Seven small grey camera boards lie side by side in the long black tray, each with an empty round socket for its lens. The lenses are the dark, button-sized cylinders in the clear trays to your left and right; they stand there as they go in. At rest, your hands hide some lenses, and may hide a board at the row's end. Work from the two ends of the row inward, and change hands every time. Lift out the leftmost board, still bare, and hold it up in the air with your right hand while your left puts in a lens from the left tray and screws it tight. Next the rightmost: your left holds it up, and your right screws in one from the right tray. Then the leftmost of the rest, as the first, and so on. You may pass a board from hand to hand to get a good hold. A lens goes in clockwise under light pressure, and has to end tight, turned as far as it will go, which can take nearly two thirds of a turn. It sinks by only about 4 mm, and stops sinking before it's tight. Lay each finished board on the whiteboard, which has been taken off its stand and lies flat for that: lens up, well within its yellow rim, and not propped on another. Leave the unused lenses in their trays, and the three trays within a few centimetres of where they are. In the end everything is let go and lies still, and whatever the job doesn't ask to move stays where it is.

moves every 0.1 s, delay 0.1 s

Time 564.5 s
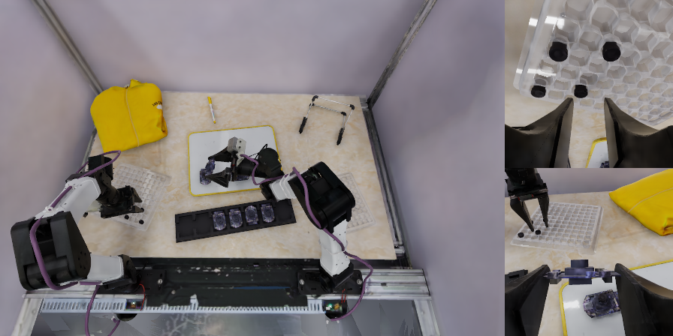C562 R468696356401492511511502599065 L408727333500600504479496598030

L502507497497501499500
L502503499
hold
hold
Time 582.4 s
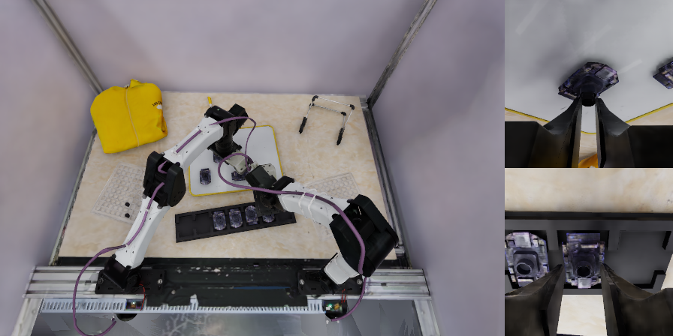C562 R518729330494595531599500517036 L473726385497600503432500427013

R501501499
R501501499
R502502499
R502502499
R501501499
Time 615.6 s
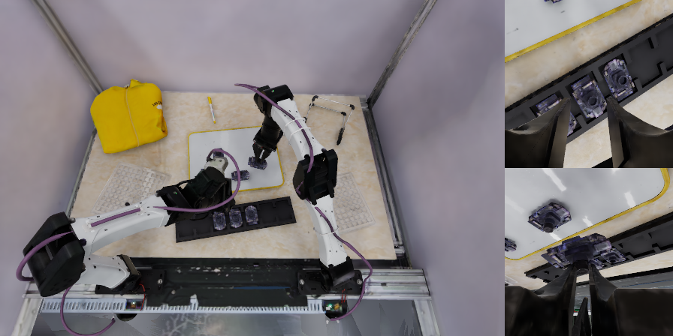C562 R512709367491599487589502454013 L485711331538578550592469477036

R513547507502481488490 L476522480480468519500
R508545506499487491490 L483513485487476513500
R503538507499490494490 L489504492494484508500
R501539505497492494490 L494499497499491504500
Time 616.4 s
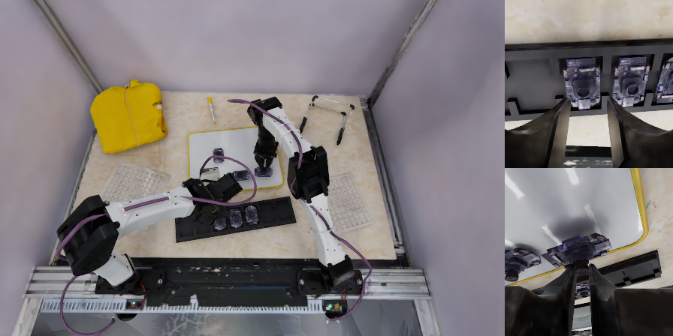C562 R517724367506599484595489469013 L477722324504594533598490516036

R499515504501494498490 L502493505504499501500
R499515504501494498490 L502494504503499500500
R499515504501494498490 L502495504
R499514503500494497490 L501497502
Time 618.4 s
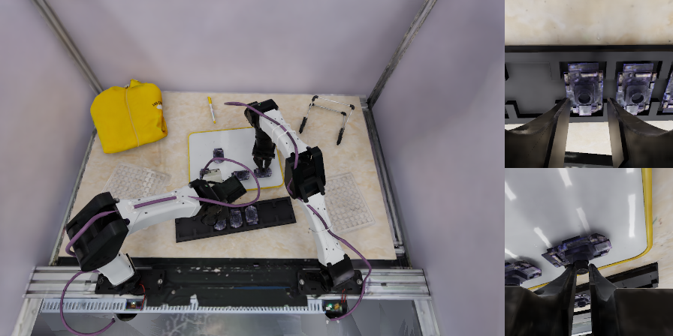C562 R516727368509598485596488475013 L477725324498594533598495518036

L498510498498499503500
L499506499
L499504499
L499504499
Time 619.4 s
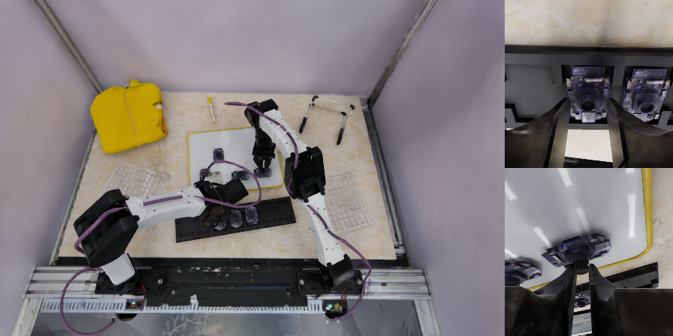C562 R516727368509598485596488475013 L477728323495595531598499519036

hold
R501500499500500500528 L500500500501500500464
R501500499500500500528 L500500500501500500464
R501500499500500500524 L500500500500500500478
L500500500500500500479
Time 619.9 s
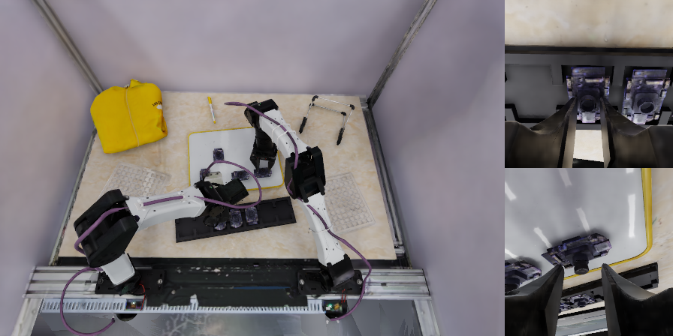C562 R516727368509598485596488475039 L477728323495595531598499519022

L500500500500500500479
hold
R499498501
R499497502
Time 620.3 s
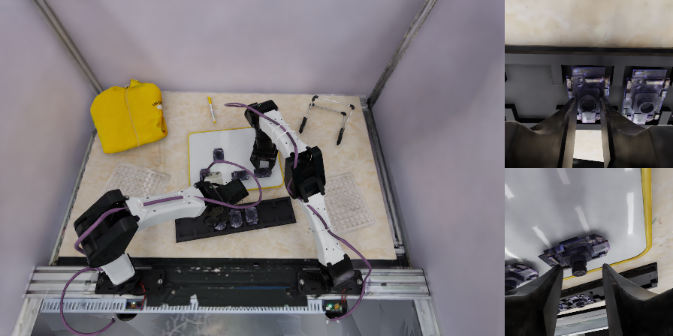C562 R517728367509598484596487475040 L477728323495595532598499519022

R499497502
R499493503503500501500 L501496500500500499490
R499489503503500501500 L501492501501500497490
R499480503505500502500 L503484502503500495490
R498470504507501503500 L505475504505500492490
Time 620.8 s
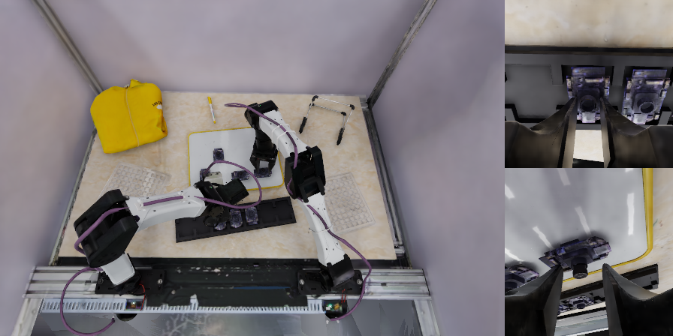C562 R517729367509598484596487475040 L477728323495595532598499519022

R498461505509500505500 L506465505507500489490
R497454506511500506500 L507460505508500488490
R494457505514496508540 L506463505507500489490
R490463502516493510540 L504469504506500490490
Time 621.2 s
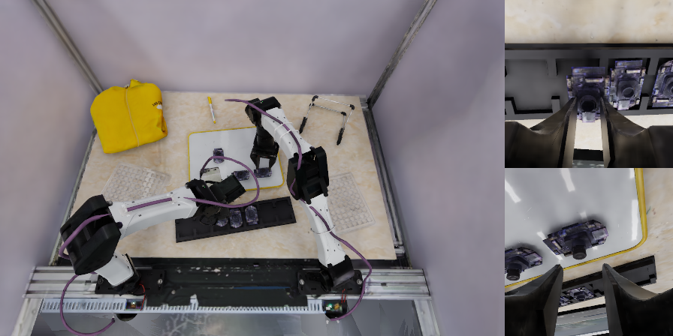C562 R516722368507599490596491475046 L479720324503593537598489518022

R485472500520487514536 L500475509504502489490
R477476502524482518510 L497477514502503487490
R468477503530476523506 L493476524501507482490
R460476507535473527500 L490476531499511478490
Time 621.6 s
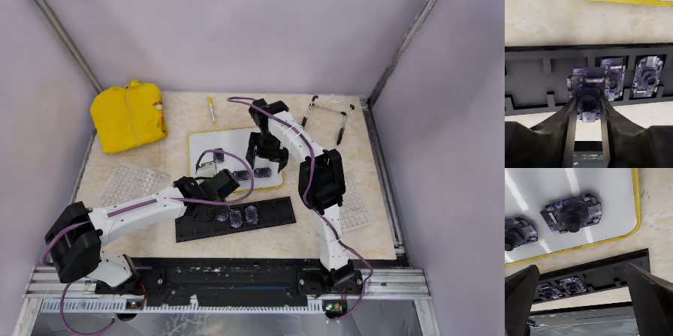C562 R517716363500600502598501482087 L478713328512591541596479519022

R455474509539469531500 L489475536499517473490
R451471512543466533500 L493472538499521469490
R448468514546463536500 L496469538501524466490
R446465513548461537500 L500467537502526464490
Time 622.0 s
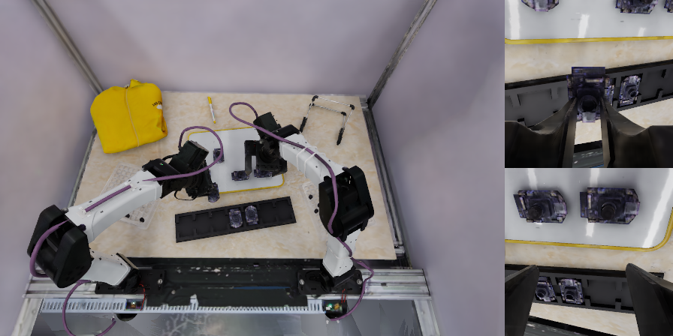C562 R511715359474593526597524510087 L470707341531587537590460517022

R444461512550460538500 L505465534503526465490
R443456510552459539500 L509465533505525467490
R444452508553459539500 L512469522506522473490
R447448506553459539500 L512473513506518478490
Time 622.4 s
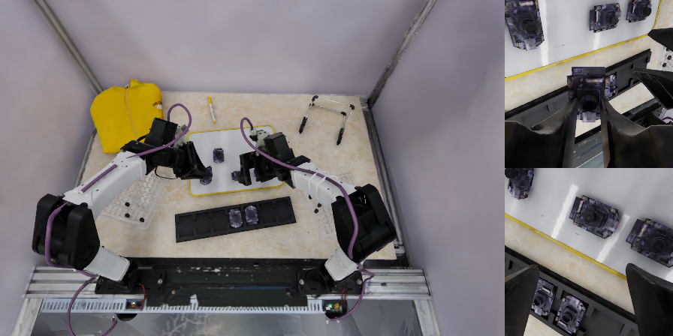C562 R501715356439569540577540550087 L466701353557577529578438509022

R452445504552461538500 L512477505506514484490
R455445501551462537500 L511481502506511488490
R463454498547466533500 L508484501506508491490
R469461493543468529500 L507487502506507492490
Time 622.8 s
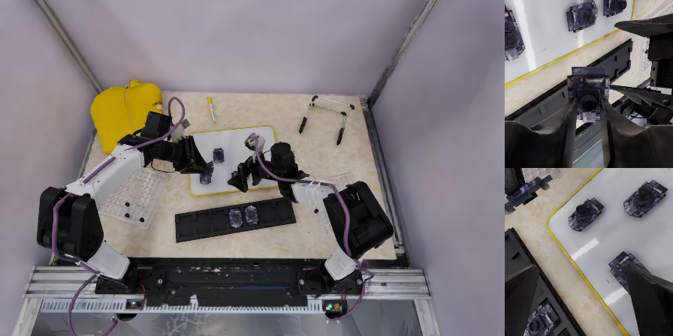C562 R489708357411530534544534583087 L468698355567570524572430503022

R476462491538473525500 L506487503505506493490
R481463490534477522500 L506488503505505493490
R487466491527483516500 L505489503505504494490
R491471494521488512500 L504492503504503495490
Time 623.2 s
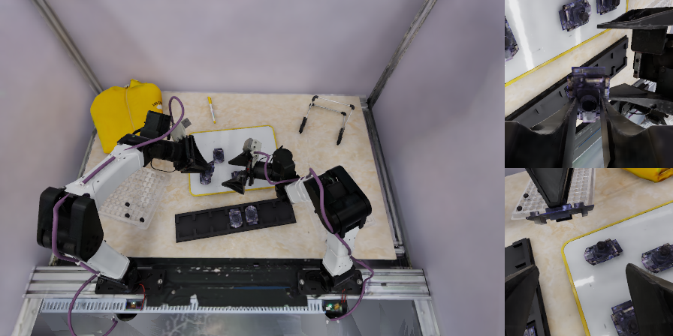C562 R482704355402504518519516597087 L468697355570567523569428499022

R494474497515492509500 L502494501503502497490
R495480499511494506500 L501497500
R496486500508495504500
R497489501506496503500
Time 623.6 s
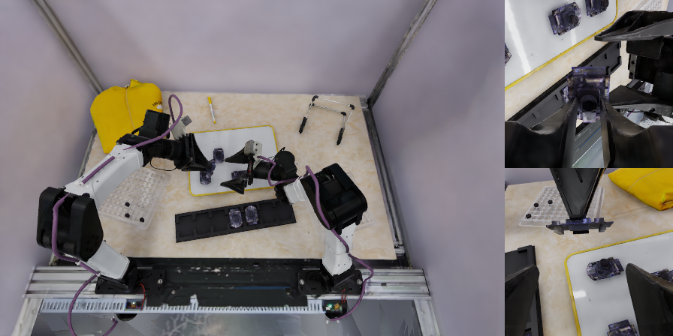C562 R481700354401496512512507599087 L469695356573564523566425495022

R497492501505497503500
R499496500502499502500
hold
hold
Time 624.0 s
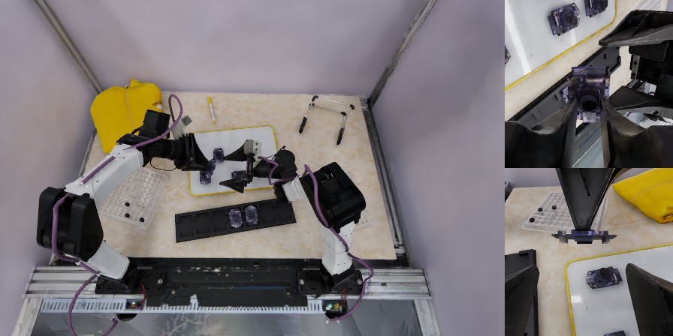C562 R480697354401493508508502600087 L469695356574564523566425495022

hold
hold
hold
hold
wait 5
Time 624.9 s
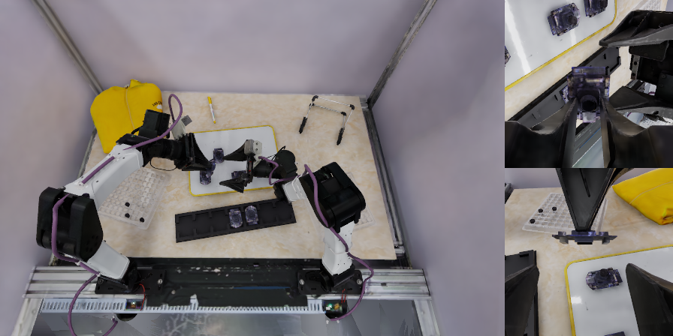C562 R480697354401492508508502600087 L469695356574564524566425495022

L499502499
L499502499
L499502499
R494501501 L500502499
R488499501500501500500 L500502499
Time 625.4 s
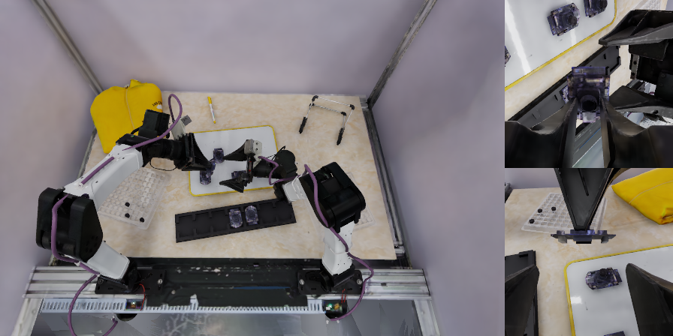C562 R480697354401492509509502600087 L469695356573564524566425495022

R476498502501501501500
R466495504502501502500
R463494504503501502500
R468497504503501502500
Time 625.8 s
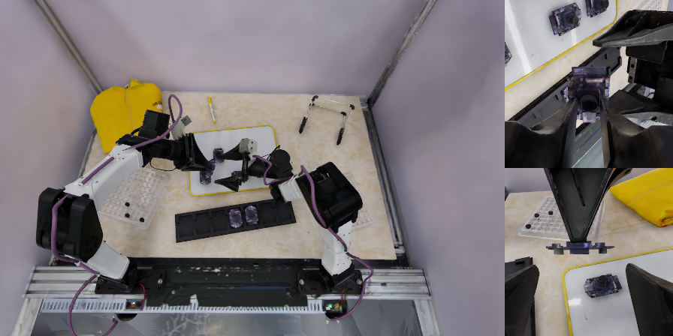C562 R474696355401492510510503599087 L469695356573564524567426495022

R481499504
R490500505
R494499503
R494498501
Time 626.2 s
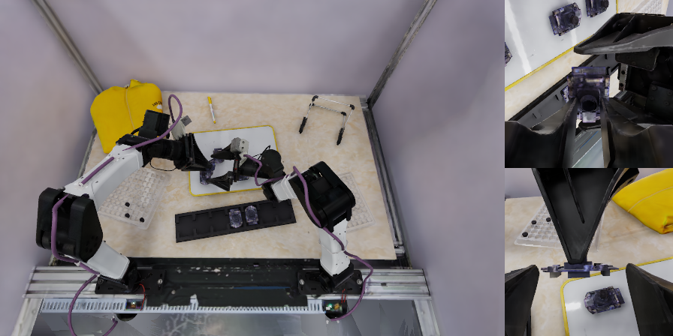C562 R470696356401491512511503599087 L469695356573564524567426495022

R494498501
R494498500
R495499500
R496500499
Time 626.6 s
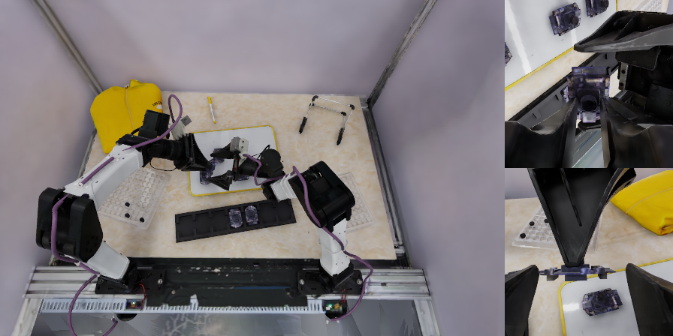C562 R469696356401490512512502599087 L469695356573564524567426495022

R498500499
hold
hold
hold
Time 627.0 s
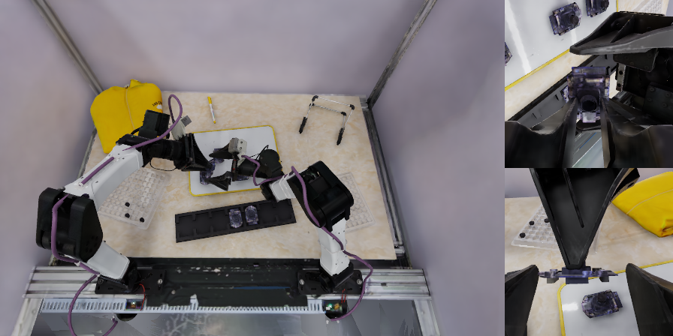C562 R468696356401490511511501599087 L469695356573564524567426495022

R500499500500500500460
R500499500500500500460
R500499500500500500460
R501499501500501500460
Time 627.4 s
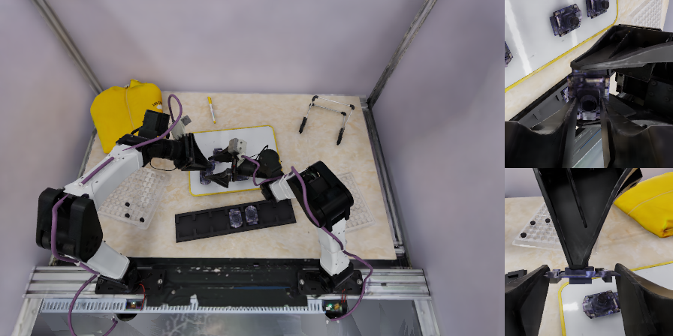C562 R468696356401490511511501599065 L469695356573564524567426495022

R501499501500501500460
R501499501500501500460
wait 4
L500500499499500500525
L500500499499500500525
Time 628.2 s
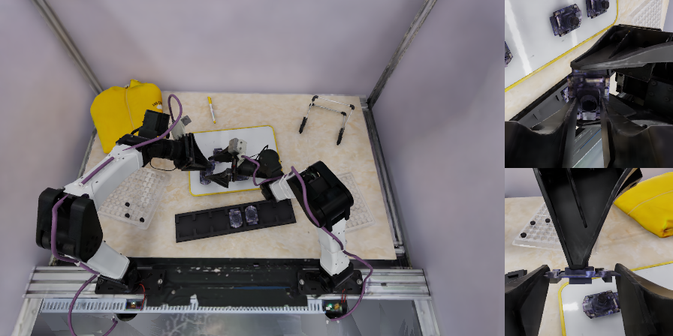C562 R468696356401490511511501599065 L469695356573564524567426495022

L500500499499500500523
hold
R500498498 L501499502
R500498497 L501498503
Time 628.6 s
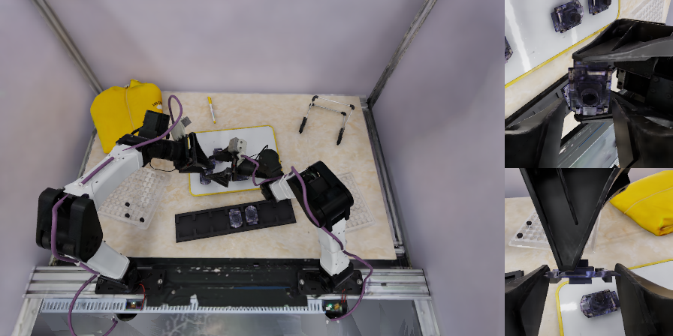C562 R468697357401491513513501599065 L469696355573565523567426496046

R500498497 L501498503
R500498497 L501498503
R500498497 L501498503
R500498497 L498496503
R500498498 L495494503
R500498498 L490489503
R500498498 L485484503
L479480503501500500500
L477478501501499500500
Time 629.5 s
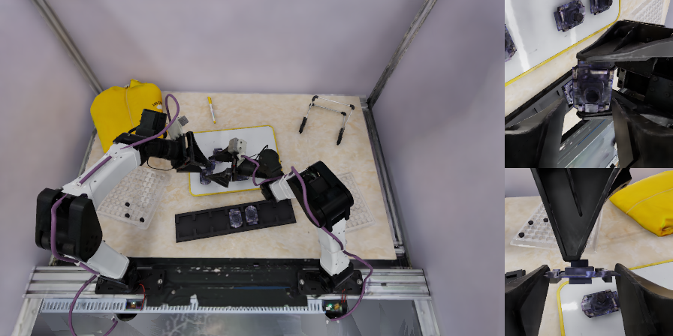C562 R468696356401491512512501599065 L466694356572565523567426499046

L470487493497491502500
L464495485492483503500
L454509475486470506484
L446525467478459508484
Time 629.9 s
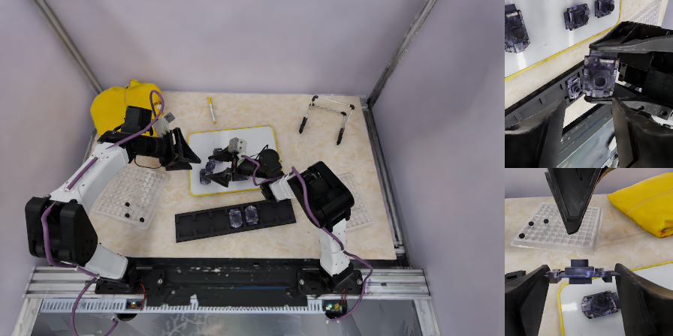C562 R468696356401490512512500599065 L458690355570566529567426507043

L437538462471447511489
L431544462468440512500
L427547461465435514500
L425549459464433514500
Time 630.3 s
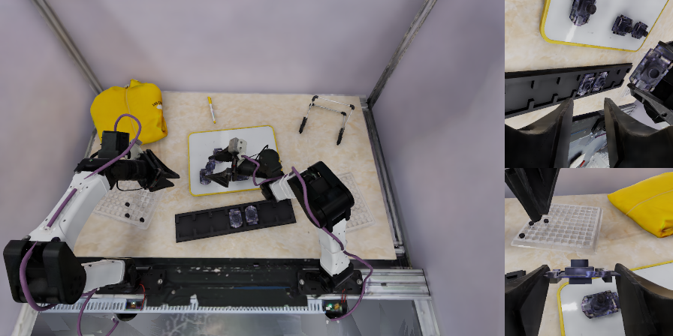C562 R468696356401491512512501599065 L441698344548579539558438553030

L427550458464435514500
L430552456464437513500
L439550458468445512500
L447547460472452511500
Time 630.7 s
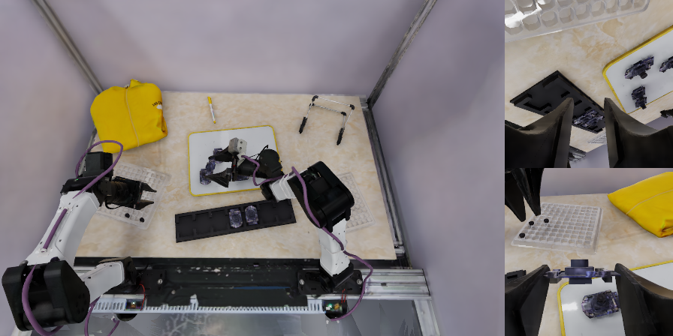C562 R468696356401491512512501599065 L421710334517593532517466592030

L462538469479466510500
L473532476484477508500
L483525483488487506500
L488521487491492505500
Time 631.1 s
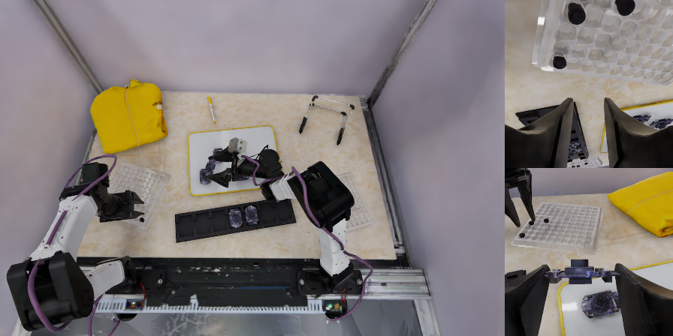C562 R468696356401491512512501599065 L412719328503598518487482598030

L490515490494495504500
L491511491495496504500
L492510491495497504500
L492509491495497504500
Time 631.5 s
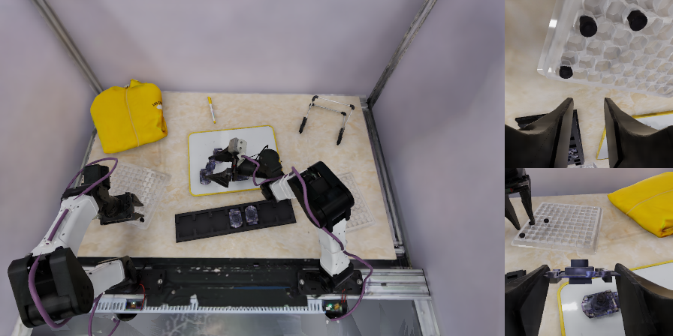C562 R468696356401491512512501599065 L411722327502599516484484597030

L492509491495498504500
L493508491495498503500
L495506494496499502500
L498503496
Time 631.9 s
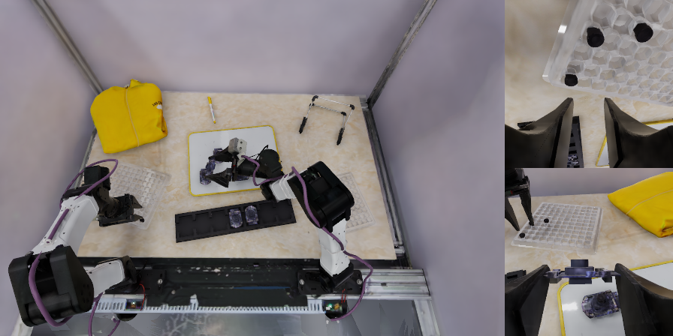C562 R468696356401491511511501599065 L410723326499599514482487597030

L500501497
L501500498
L501500498
hold
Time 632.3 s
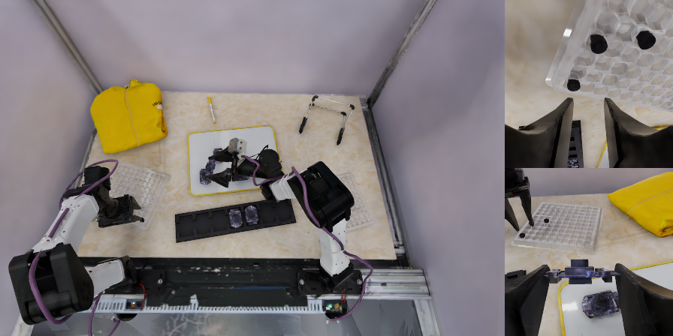C562 R468696356401491511511501599065 L409724326498599512482488598030

hold
L502503498498500499500
L502505497497500499500
L502511495494500498500
L502515493491500497500
L502515494491500497500
L502512495493500498500
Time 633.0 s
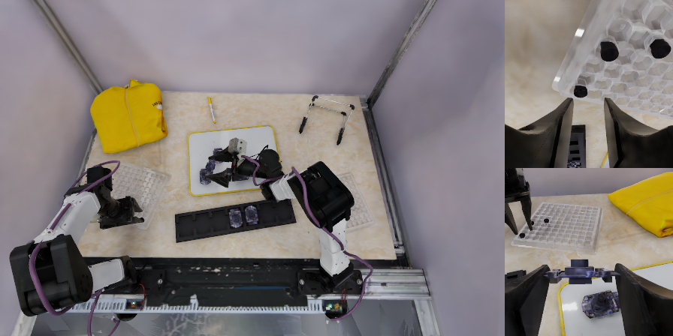C562 R468696356401491511511501599065 L409727324500600505482495598030

L501506499497500499500
L500502502
L500500503
L500500503
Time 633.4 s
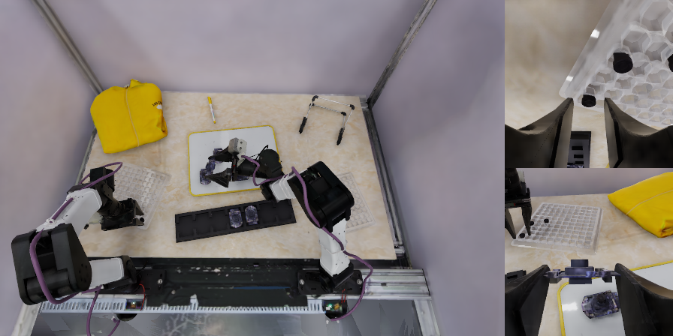C562 R468696356401491511511500599065 L410730322501600500482500598030

L500500503
L500500503
L500500503
L500499502
L500499502
L500499502
L500499502
L500499502
hold
L500499502501500500470
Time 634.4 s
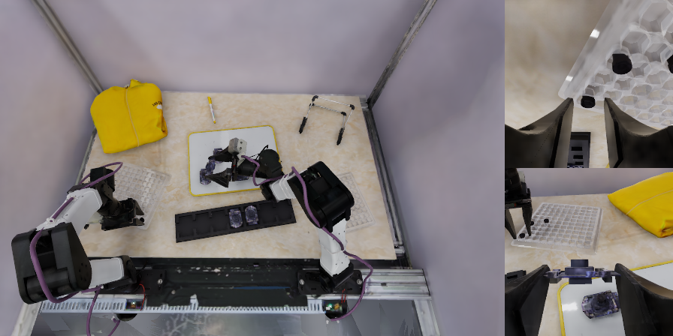C562 R468696356401491511511500599065 L410730323501600500482500598030

L500499502501500500470
L500499501500500500482
L500499501500500500488
L500499501500500500488
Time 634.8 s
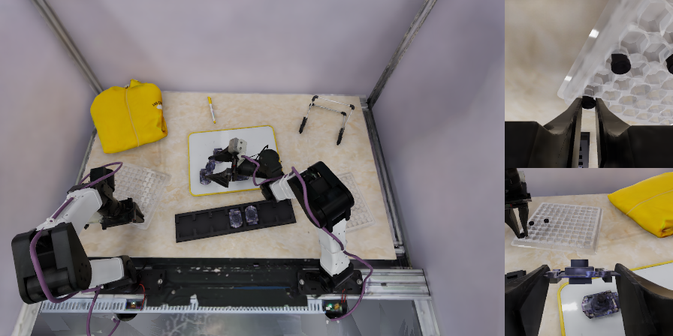C562 R468696356401491511511500599065 L410730323501600500481500598013

L500499501500500500488
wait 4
L500496502502500500490
L499493502504500501490
L499486504507500502490
L499479506511500503490
L500474507513501502490
L501473507512501502490
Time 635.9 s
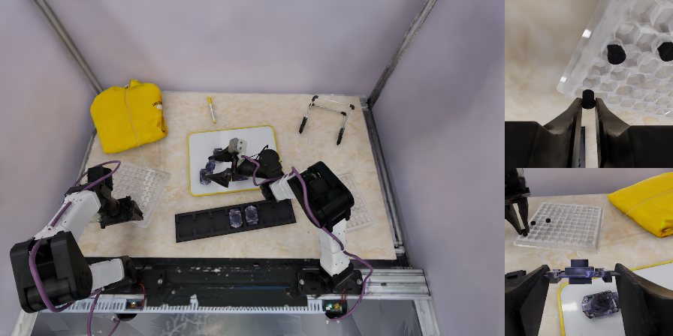C562 R468696356401491512512500599065 L409726325499600508481492598013

L512471511508501495490
L524469516504502489490
L540465523499503480490
L552464526494504473490
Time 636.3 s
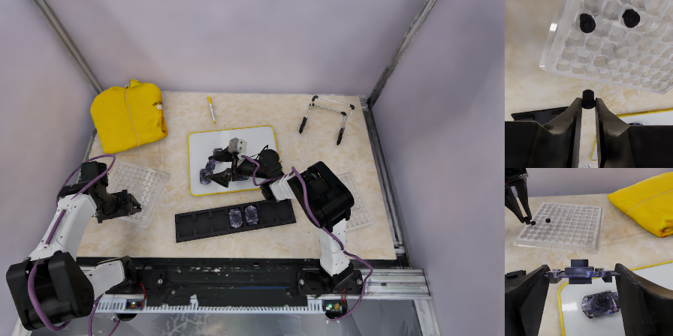C562 R468696356401491512512500599065 L411717330501598517481483597013

L564462529490504466490
L570458529488504462490
L575454528487504460490
L576451527487504459490
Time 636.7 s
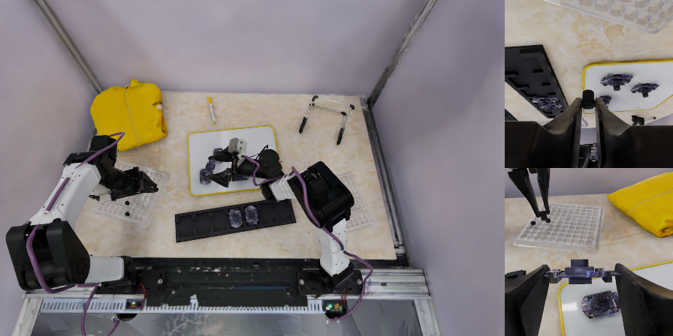C562 R468696356401491512512500599065 L427706343528595511484494598013

L574452524487503460490
L570454521487502461490
L561463515487500466490
L554470511487499471490
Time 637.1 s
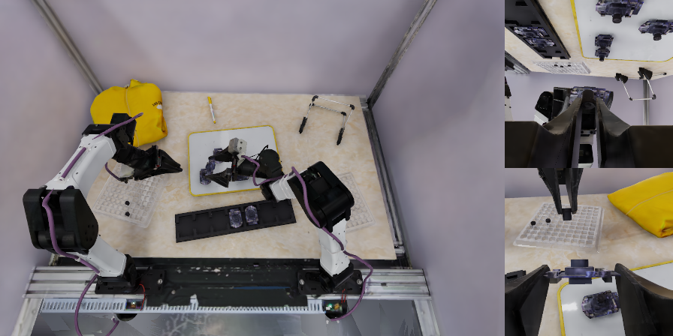C562 R468696356401491512512500599065 L447695354558582500489507599013

L542482503488497479490
L532490500490495485490
L523495498492495490490
L519501498493494492490
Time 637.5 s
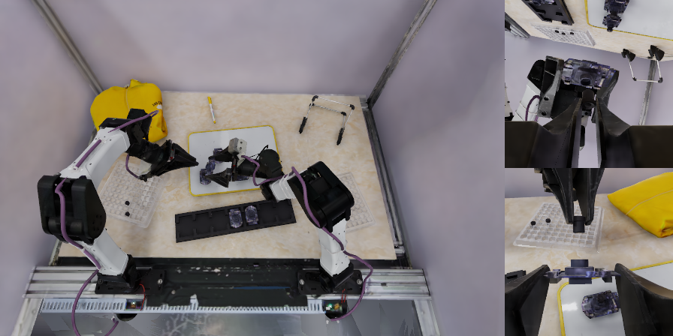C562 R468696356401491512512500599065 L459691356570571494489519598013

L514503495494496494490
L511503494495497494490
L508498495497498495490
L506497495498499495490
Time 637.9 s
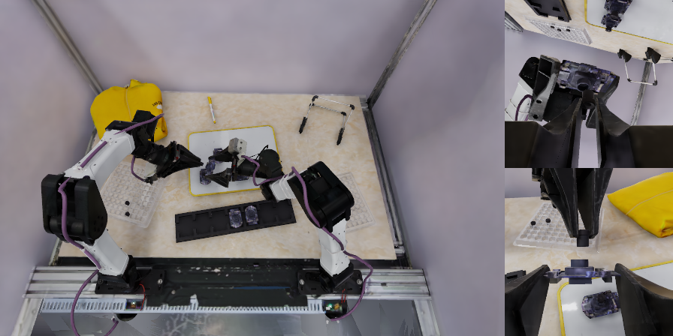C562 R468696356401491512512500599065 L462693356571571494485523596013

L506496494498500495490
L505496493498500495490
L505496492498501495490
L505496493499501495490
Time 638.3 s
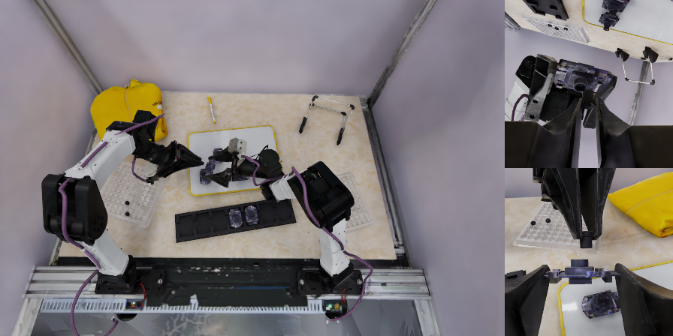C562 R468696356401491512512500599065 L462693357571570494484524596013

L504495495500501496490
L502495497
L501495499
L500496499
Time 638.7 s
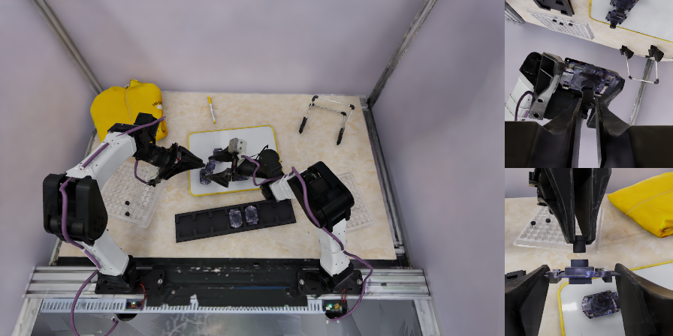C562 R468696356401491512512500599065 L463693355574567492486527595013

L499498500
hold
hold
hold
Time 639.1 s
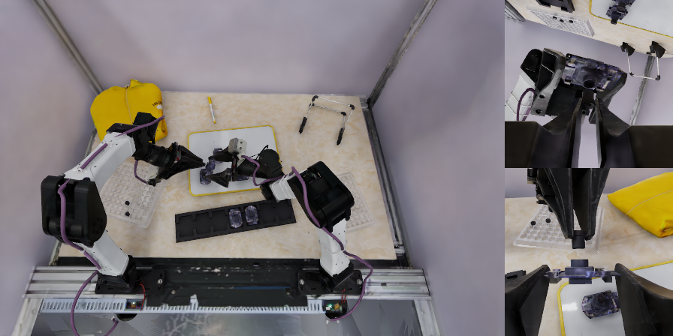C562 R468696356401491512512500599065 L464692355574567493486526596013

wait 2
L500502500
L500502500
L502504500
L503506501
L505508500
L507509500
L507509501
L506507502
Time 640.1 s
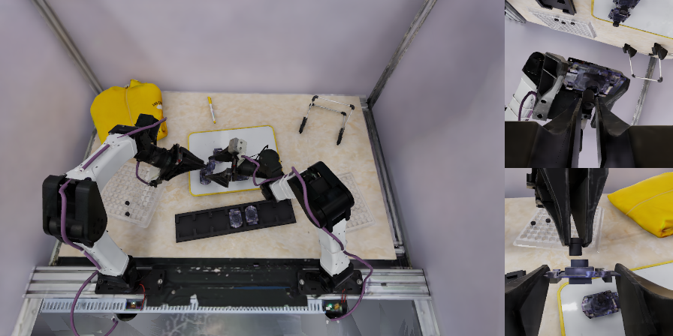C562 R468696356401491512512501599065 L465693354574566493487525596013

L505506501
L504506500
L504505500
L503504500
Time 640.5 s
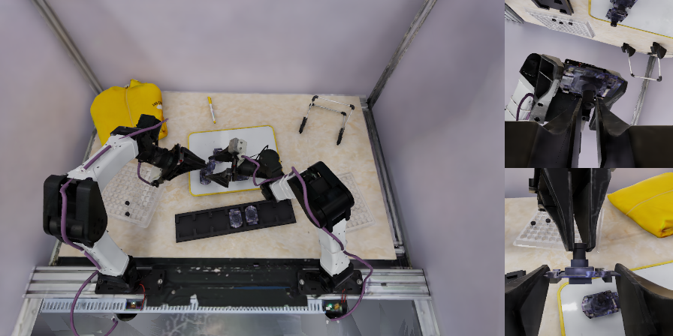C562 R468696356401490512512500599065 L465694355575566494487524596013

L502504500
L502504500
L502504500
L502503500
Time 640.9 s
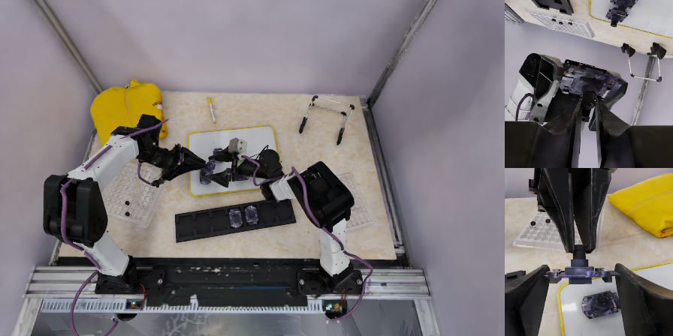C562 R468696356401490512512500599065 L466694355575566494486525596013

L501503499
L501503499
L501502499
L501502500
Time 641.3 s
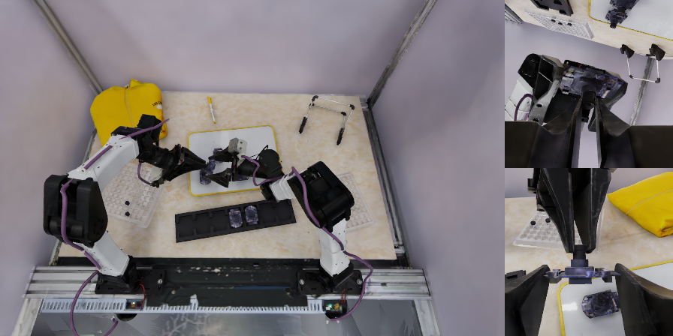C562 R468696356401491512512501599065 L466694355574567494485525596013

L501502500
L501502500
hold
hold
hold
